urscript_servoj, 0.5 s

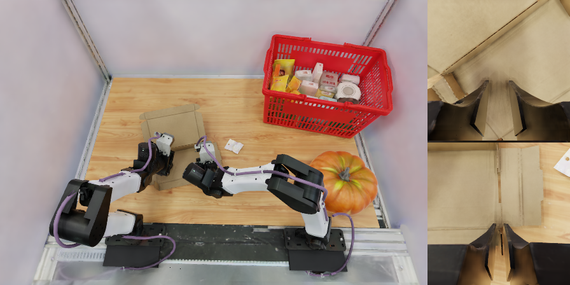R joints 70 115 66 -9 41 45, 240 69 31, 76 16 -63, 21 -98 1, 13. L joints -13 74 17 14 7 6, 275 226 20, 68 -28 -68, -37 -93 1, 31. Camera -164 17 952, 50 3 -87, 3 -100 -2
servoj([1.2154, 1.9993, 1.1556, -0.1491, 0.7083, 0.7773]) # right
rq_move(218) # right
servoj([-0.2182, 1.2916, 0.3037, 0.2382, 0.1175, 0.1068]) # left
rq_move(169) # left

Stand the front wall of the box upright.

servoj([1.2240, 1.9753, 1.1497, -0.1488, 0.7395, 0.7780]) # right
rq_move(219) # right
servoj([-0.2265, 1.3051, 0.3011, 0.1794, 0.0701, 0.0800]) # left
rq_move(172) # left
